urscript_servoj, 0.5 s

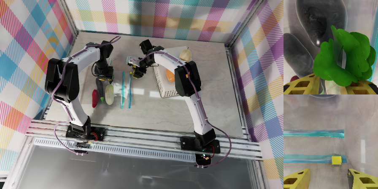R joints 36 141 119 -45 -31 -54, 402 93 41, -4 61 -79, 99 10 3, 47. L joints -12 99 72 -62 0 -16, 309 242 76, 2 0 -100, 8 -100 0, 25. Camera -185 3 860, 47 3 -88, 10 -100 2
servoj([0.6359, 2.4605, 2.0699, -0.7776, -0.5443, -0.9398]) # right
rq_move(135) # right
servoj([-0.2125, 1.7268, 1.2639, -1.0743, -0.0083, -0.2836]) # left
rq_move(192) # left

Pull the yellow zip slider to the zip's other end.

servoj([0.6664, 2.5253, 2.0985, -0.6836, -0.5024, -0.8481]) # right
rq_move(137) # right
servoj([-0.2092, 1.7604, 1.2088, -0.9759, -0.0050, -0.2749]) # left
rq_move(194) # left
